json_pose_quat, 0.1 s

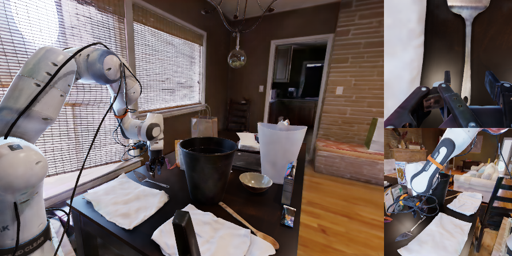R 561 212 60, -1 2 -100, 96 26 0, 49. Camera 7 -598 541, 70 68 -22, 70 -72 1
{"arm": {"position": [0.561, 0.212, 0.060], "rotation": [0.010, -0.607, -0.795, -0.007], "gripper": 0.049}}

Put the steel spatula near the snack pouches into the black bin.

{"arm": {"position": [0.564, 0.211, 0.020], "rotation": [0.001, -0.598, -0.801, -0.001]}}
